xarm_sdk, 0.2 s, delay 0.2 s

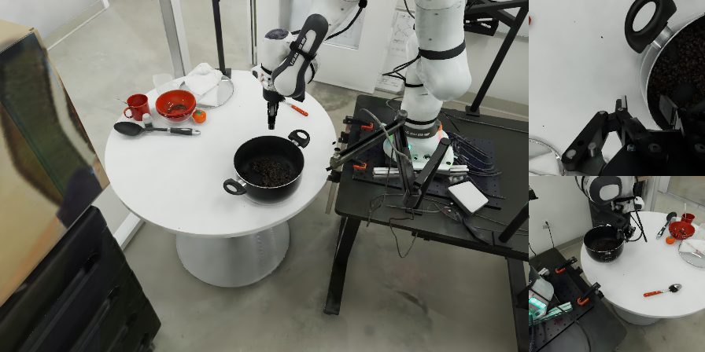R 459 1 159, 2 1 -100, -17 99 0, 46. Camera 205 1025 1104, 17 -62 -76, -97 -26 -1
arm.set_servo_cartesian([459.2, 1.0, 158.9, 179.7, 1.3, -170.4])
arm.set_gripper_position(461)

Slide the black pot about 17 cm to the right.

arm.set_servo_cartesian([462.1, 14.1, 152.2, 180.2, -0.3, -168.1])
arm.set_gripper_position(458)
